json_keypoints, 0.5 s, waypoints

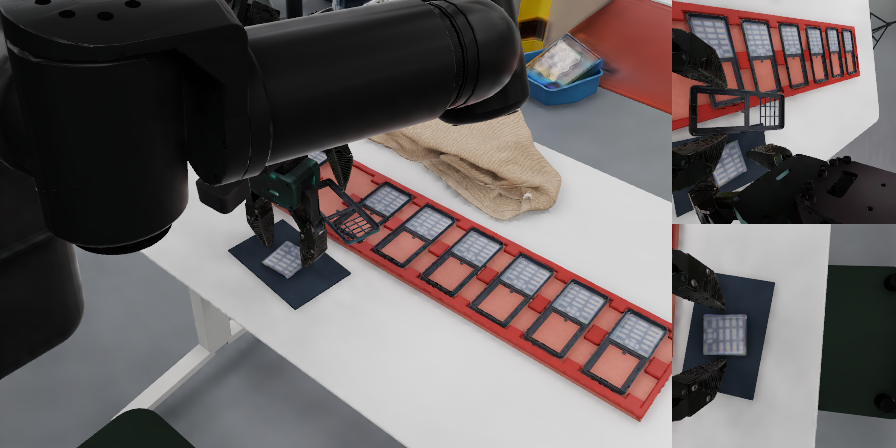R 346 2 15, 0 0 -100, -8 100 0, 59. L 433 10 63, -18 -68 -71, -97 26 0, 54. Camera -182 -559 763, 55 49 -67, 67 -75 0
{"right": {"points": [346.1, 1.2, 134.9, 349.5, -38.0, 14.8, 343.5, 41.1, 15.0]}, "left": {"points": [454.8, 91.8, 147.8, 397.1, 19.1, 63.3, 468.2, 0.2, 63.0]}}

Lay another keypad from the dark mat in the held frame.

{"right": {"points": [346.0, 1.4, 134.9, 348.8, -29.4, 14.8, 344.0, 32.7, 14.9]}, "left": {"points": [454.8, 92.1, 147.9, 403.7, 17.6, 63.3, 462.0, 2.2, 63.2]}}
